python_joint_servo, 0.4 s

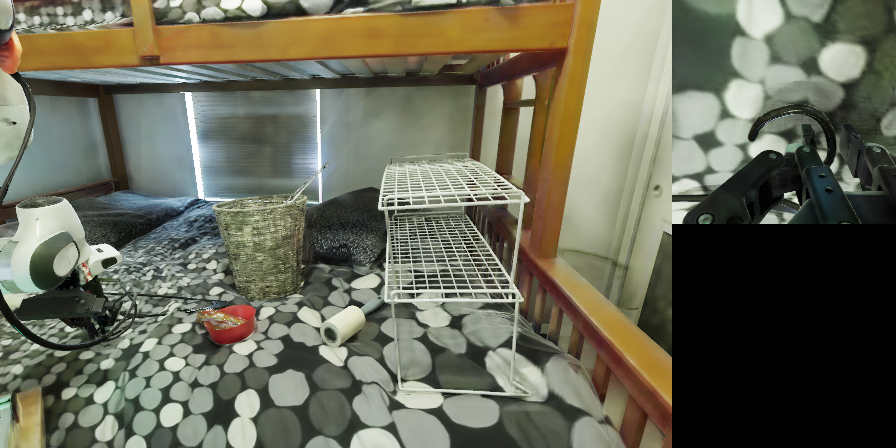R joints 63 27 0 -149 3 192 -1, 424 -215 27, 23 -11 -97, 49 87 2, 25. Camera -481 -221 507, 76 -57 -30, -60 -80 -1
arm.servo_j([1.105, 0.476, -0.001, -2.604, 0.051, 3.359, -0.011])
arm.gripper.move(0.025)

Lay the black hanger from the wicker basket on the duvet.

arm.servo_j([1.109, 0.424, -0.005, -2.627, 0.051, 3.331, -0.011])
arm.gripper.move(0.031)
